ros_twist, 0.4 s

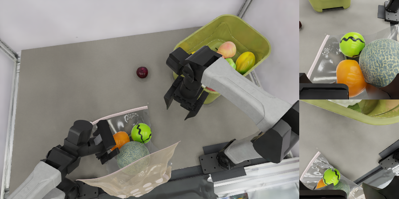R 187 -131 170, -8 6 -99, -70 -71 2, 70. L 140 125 48, 17 -71 -68, -97 -25 1, 74. Camera -10 10 826, 37 -8 -92, -19 -98 1

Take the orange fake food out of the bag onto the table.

right_twist: {linear: {x: 0.000, y: 0.000, z: 0.000}, angular: {x: 0.00, y: 0.00, z: 0.00}}
right_gripper: {position: 0.072}
left_twist: {linear: {x: 0.001, y: -0.001, z: -0.002}, angular: {x: 0.00, y: 0.00, z: 0.00}}
left_gripper: {position: 0.074}
